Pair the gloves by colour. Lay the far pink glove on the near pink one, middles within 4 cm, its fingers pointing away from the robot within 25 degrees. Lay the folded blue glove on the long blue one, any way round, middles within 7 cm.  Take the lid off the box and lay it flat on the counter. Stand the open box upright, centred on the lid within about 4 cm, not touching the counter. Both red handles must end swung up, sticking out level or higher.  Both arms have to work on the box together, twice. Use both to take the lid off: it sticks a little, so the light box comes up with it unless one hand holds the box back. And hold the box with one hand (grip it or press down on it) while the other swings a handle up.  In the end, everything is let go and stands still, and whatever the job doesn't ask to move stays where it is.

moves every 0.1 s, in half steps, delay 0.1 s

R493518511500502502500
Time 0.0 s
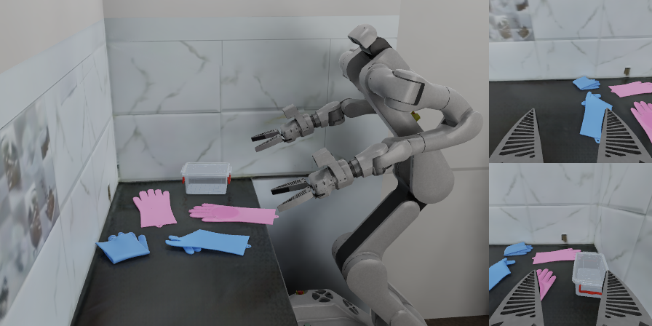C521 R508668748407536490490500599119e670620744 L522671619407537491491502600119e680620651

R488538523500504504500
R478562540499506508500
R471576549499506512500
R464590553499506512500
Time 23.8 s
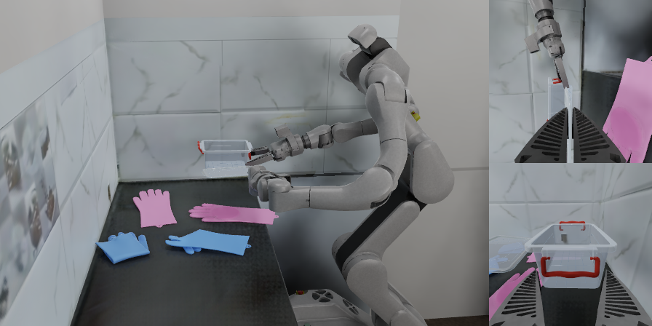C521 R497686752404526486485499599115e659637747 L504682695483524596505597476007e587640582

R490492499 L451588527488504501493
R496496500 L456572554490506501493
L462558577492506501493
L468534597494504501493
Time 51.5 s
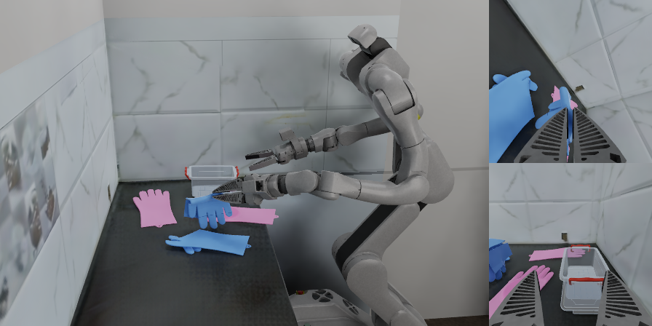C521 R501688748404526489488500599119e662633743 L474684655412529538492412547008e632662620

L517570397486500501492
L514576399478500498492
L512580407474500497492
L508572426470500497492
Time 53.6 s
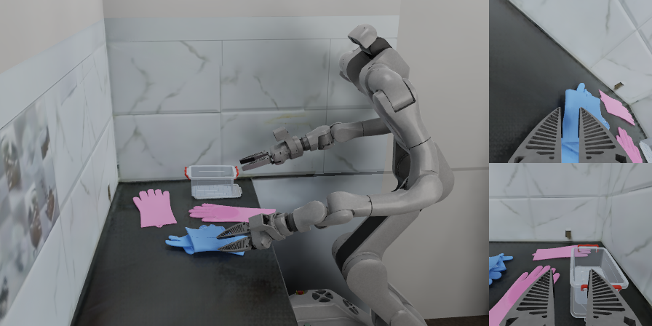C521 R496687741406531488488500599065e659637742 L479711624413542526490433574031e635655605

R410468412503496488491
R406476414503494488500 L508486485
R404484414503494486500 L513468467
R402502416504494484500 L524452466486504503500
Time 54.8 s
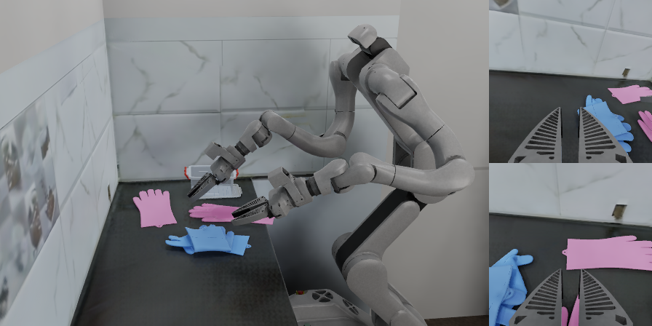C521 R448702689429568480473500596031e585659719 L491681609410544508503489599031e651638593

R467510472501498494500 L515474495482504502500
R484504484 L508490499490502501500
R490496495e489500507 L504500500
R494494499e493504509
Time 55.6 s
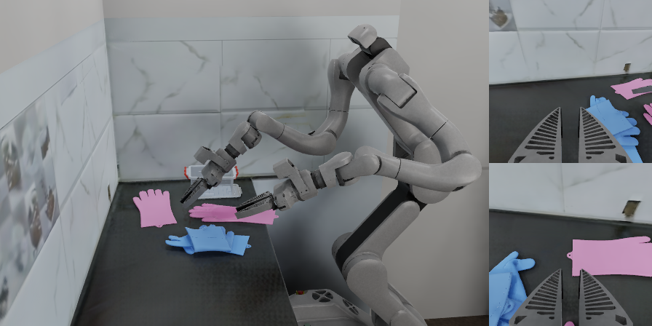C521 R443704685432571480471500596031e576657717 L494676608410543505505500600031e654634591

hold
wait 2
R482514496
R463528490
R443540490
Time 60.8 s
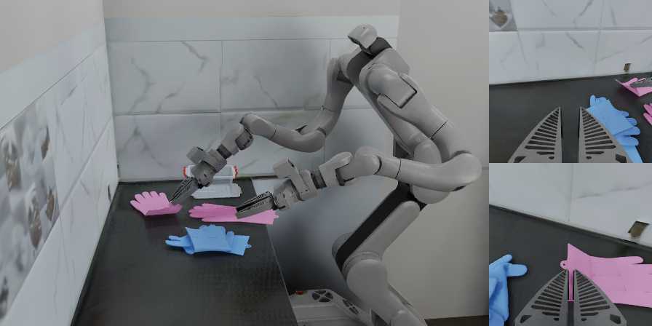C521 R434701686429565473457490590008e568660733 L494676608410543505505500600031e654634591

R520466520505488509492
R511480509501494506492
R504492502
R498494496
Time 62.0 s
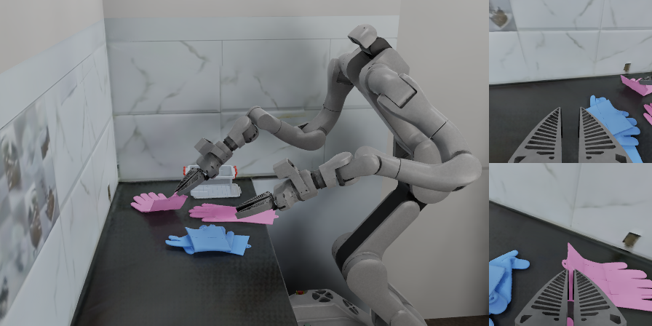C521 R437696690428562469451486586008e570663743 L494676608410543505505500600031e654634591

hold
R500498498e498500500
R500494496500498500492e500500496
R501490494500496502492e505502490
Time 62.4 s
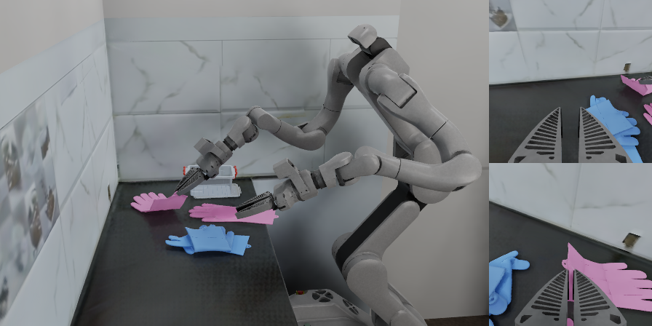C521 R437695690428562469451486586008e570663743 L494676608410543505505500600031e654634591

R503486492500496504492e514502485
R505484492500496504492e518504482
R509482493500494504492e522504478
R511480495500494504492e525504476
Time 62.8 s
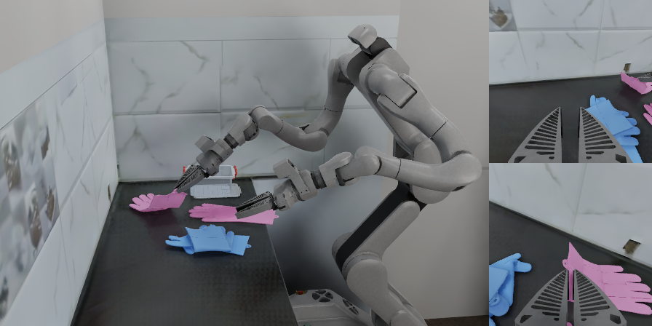C521 R437692689427560467448483584008e572663740 L494676608410543505505500600031e654634591

R514484497502494504492e529504473
R518484502502494504492e531502471
R526488503502494502492e531502471
R529492509504496498492e529500471
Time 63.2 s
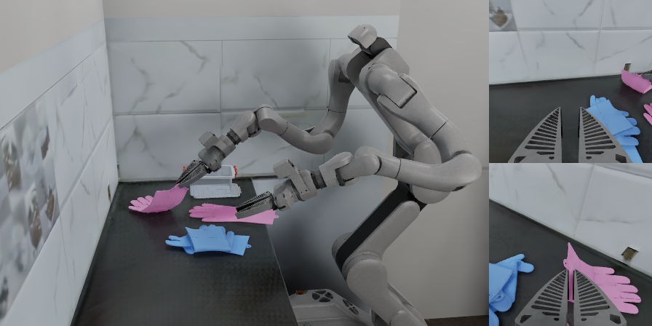C521 R439688689426558465446480581008e576663736 L494676608410543505505500600031e654634591

R531496513504496496492e527498471
R533498515504498496492e527498473
R534502518504498496492e527498475
R534506520505500494492e525496476
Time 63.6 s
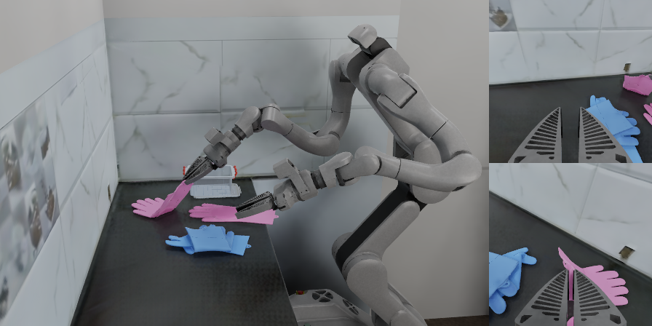C521 R445685692428560466443476579008e582663730 L494676608410543505505500600031e654634591

R532508519505500494492e520496480
R529508515503500494492e516496484
R523508514503500494492e511498487
R513508511e507498491
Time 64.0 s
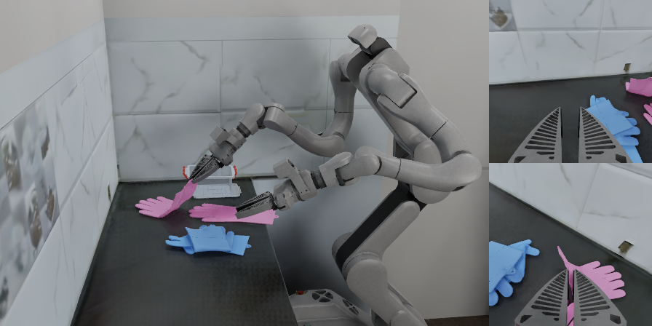C521 R451686695430563467442475577008e586663726 L494676608410543505505500600031e654634591

R505506507e504498496
R504504504
R504504504
R504504504
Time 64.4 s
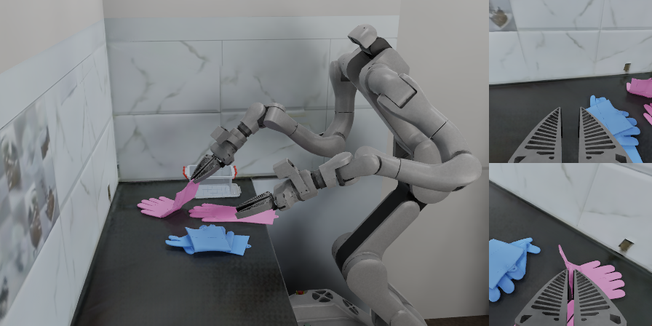C521 R452686696430564467441476577008e586662725 L494676608410543505505500600031e654634591

R504504504
R502504504
R502504502
hold
hold
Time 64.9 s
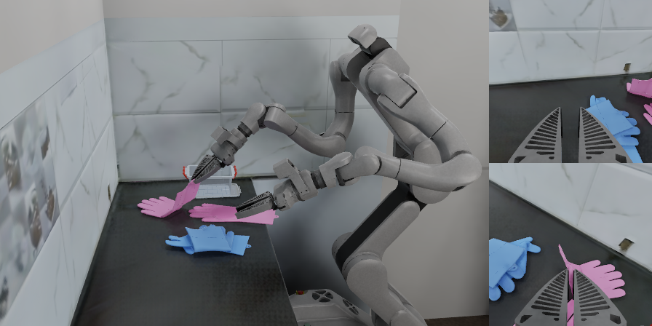C521 R452686696431564467441476577008e587663726 L494676608410543505505500600031e654634591

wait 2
R510498503506492505492
R522496502509482509492
R538494498514468516492
R548494501518460520492
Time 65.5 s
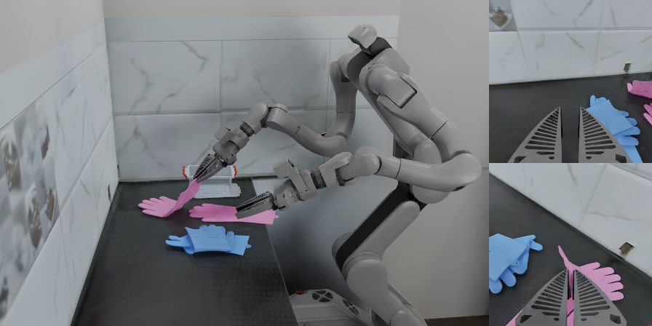C521 R455685697430562464436470571008e590664730 L494676608410543505505500600031e654634591

R556498502518458524492
R558498500518458524492e564508601
R564500501517458526492e566500603
R564500507515460528492
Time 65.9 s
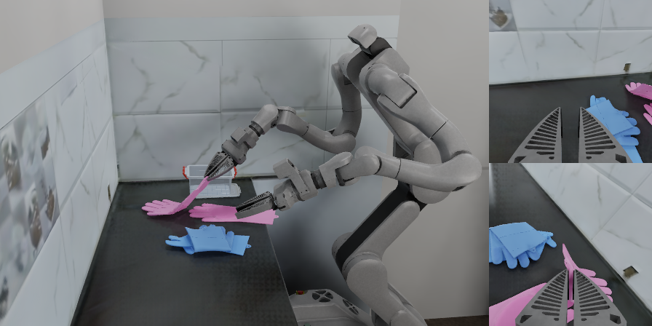C521 R464684697432556453427454550008e600667745 L494676608410543505505500600031e654634591

R576504502513460527492
R582504500511460529492
R597506500509464533492
R608510501509468533492
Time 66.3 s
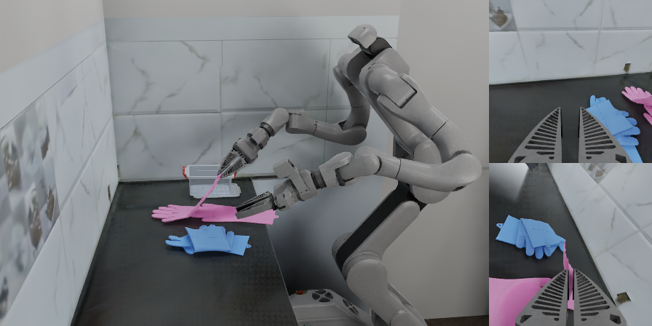C521 R478682699435545438431431523008e617663764 L494676608410543505505500600031e654634591

R616520502507478527492
R612524503506488525492
R606544505504494521492
R600558506504496517492
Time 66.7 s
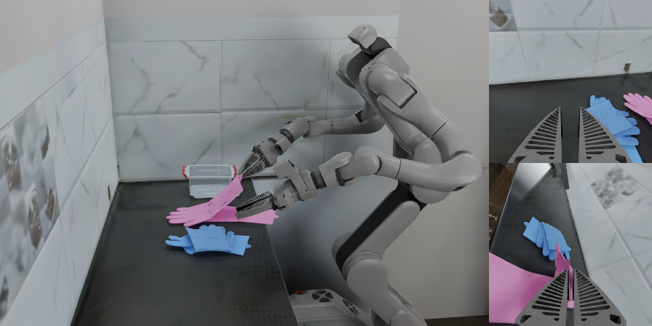C521 R498684701434534433446416511008e636652771 L494676608410543505505500600031e654634591

R592570509505498515492
R586574509505498513492
R582578506505498509492
R578578506505498509492
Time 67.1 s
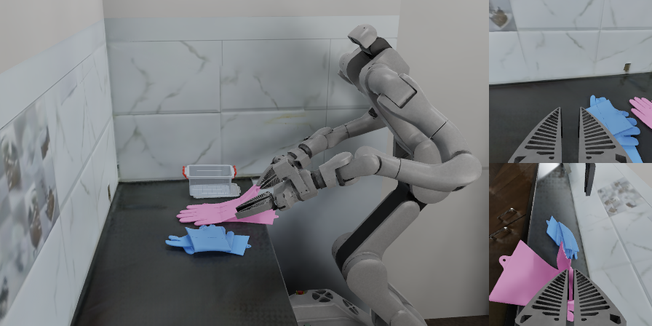C521 R514698704431529434457410506008e649644770 L494676608410543505505500600031e654634591

R568570505503498506492
R560562504504498504492
R544546502
R532534499500498500492
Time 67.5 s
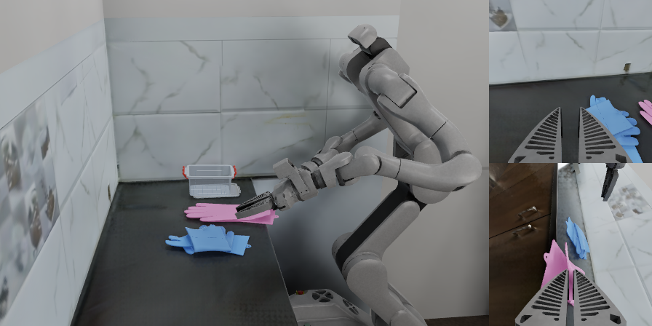C521 R526711706430527434462407502008e653641768 L494676608410543505505500600031e654634591

R517516496
R509504495
R505498494
R503498494
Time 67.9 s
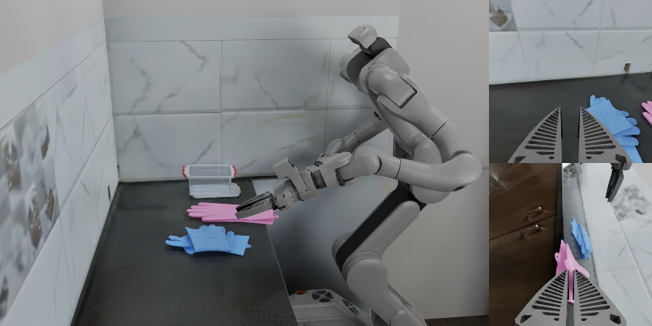C521 R529714707430528434462407501008e653641768 L494676608410543505505500600031e654634591

R505498494
R505498494
R503498494
R502500496
hold
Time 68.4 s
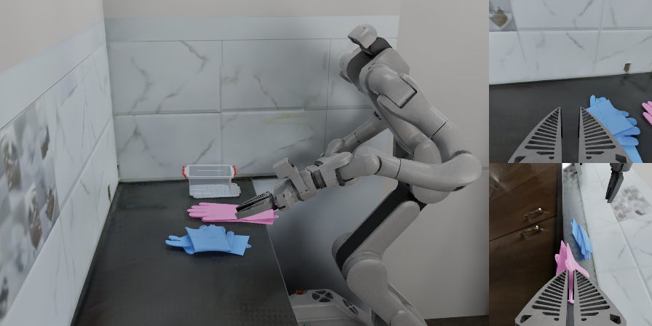C521 R529714706430528434462407501008e653641768 L494676608410543505505500600031e654634591

hold
hold
R498498498500500502522
R498498500500502502522
R500502502500500500517
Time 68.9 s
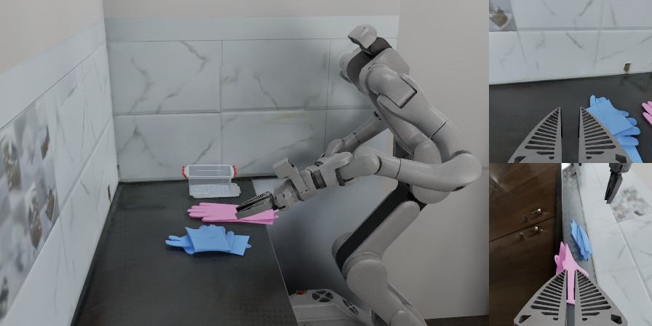C521 R529714706430527434463407502019e653641768 L494676608410543505505500600031e654634591

hold
hold
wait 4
R517496506500506500500
R537492510500512500500
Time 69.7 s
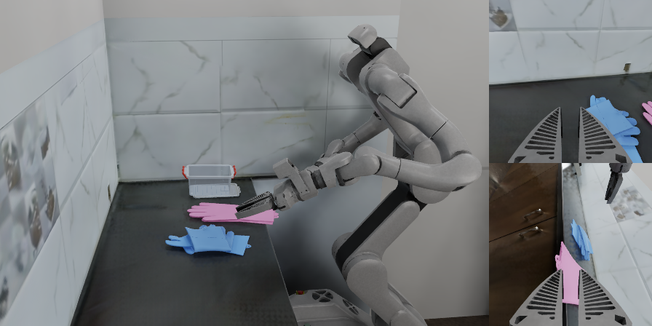C521 R529714706430527434463407502029e653641768 L494676608410543505505500600031e654634591

R547480513496514496500
R549468511491512493500
R545446517481514490500
R542432520473514485500
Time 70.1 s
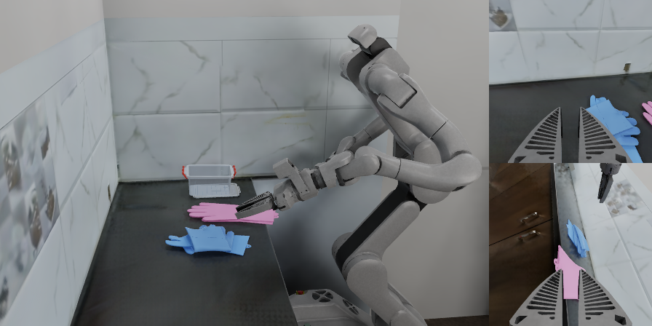C521 R537708709425525439461409510029e662631765 L494676608410543505505500600031e654634591

R543430514473510485500
R543440510475508485500
R534456505481506488500
R526470503489504491500
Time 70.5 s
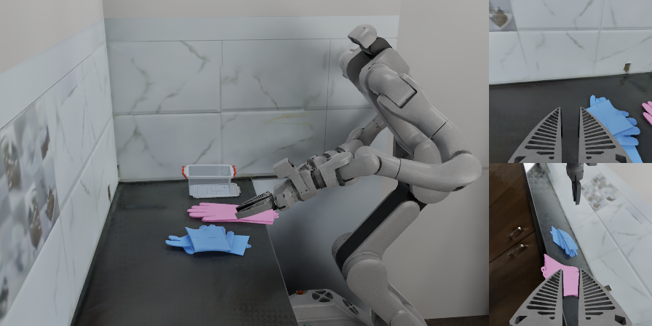C521 R544694712422521441454416531029e668620766 L494676608410543505505500600031e654634591

R514484501494502495500
R508496501
hold
hold
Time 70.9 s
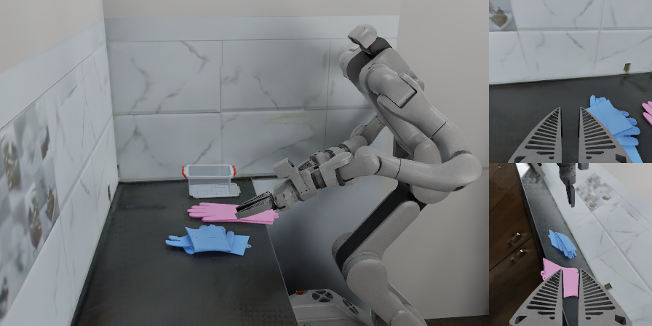C521 R546691712422521441453419534029e670616766 L494676608410543505505500600031e654634591

hold
hold
hold
hold
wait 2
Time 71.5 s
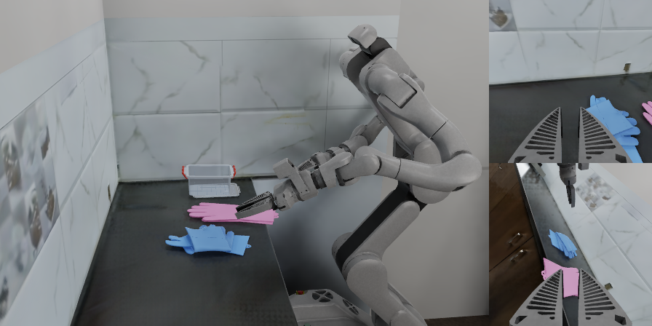C521 R546692712422521441452419534029e670616766 L494676608410543505505500600031e654634591

hold
hold
hold
hold
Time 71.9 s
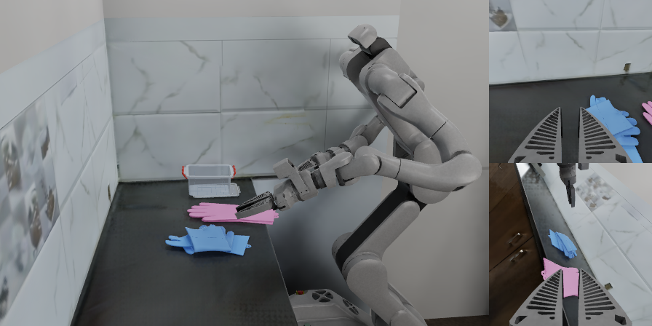C521 R546692713422521441452419534029e670616766 L494676608410543505505500600031e654634591

hold
hold
hold
hold
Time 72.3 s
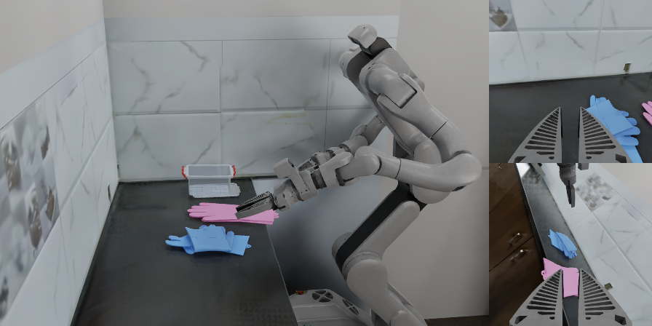C521 R546692713422521441452419534029e670616766 L494676608410543505505500600031e654634591

done
